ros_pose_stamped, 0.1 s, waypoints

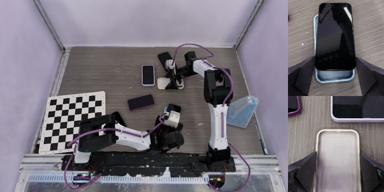R 456 -110 22, 0 87 -49, 100 1 0, 75. L 179 -107 50, 85 -30 -43, -34 -94 -2, 72. Camera -175 -8 956, 50 3 -87, 1 -100 -2
right_pose: {position: {x: 0.4558, y: -0.1096, z: 0.0220}, orientation: {x: -0.607, y: -0.612, z: -0.357, w: 0.358}}
right_gripper: {position: 0.0752}
left_pose: {position: {x: 0.1793, y: -0.1070, z: 0.0495}, orientation: {x: 0.833, y: -0.154, z: 0.525, w: 0.083}}
left_gripper: {position: 0.0715}

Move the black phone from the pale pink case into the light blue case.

right_pose: {position: {x: 0.4526, y: -0.1109, z: 0.0237}, orientation: {x: -0.618, y: -0.608, z: -0.346, w: 0.360}}
right_gripper: {position: 0.0348}
left_pose: {position: {x: 0.1889, y: -0.1003, z: 0.0602}, orientation: {x: 0.818, y: -0.119, z: 0.559, w: 0.069}}
left_gripper: {position: 0.0553}
